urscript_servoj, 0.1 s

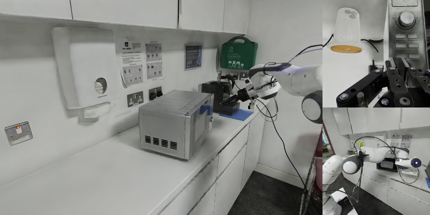R joints -24 46 -14 -64 77 125 -92, 815 -349 192, 80 32 -50, -38 93 -1, 12. Camera 158 642 545, 75 -58 -31, -61 -79 -2
servoj([-0.4162, 0.8026, -0.2439, -1.1126, 1.3356, 2.1852, -1.6127])
rq_move(220)

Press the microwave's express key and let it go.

servoj([-0.4373, 0.6709, -0.2475, -1.2810, 1.3285, 2.1276, -1.6820])
rq_move(100)
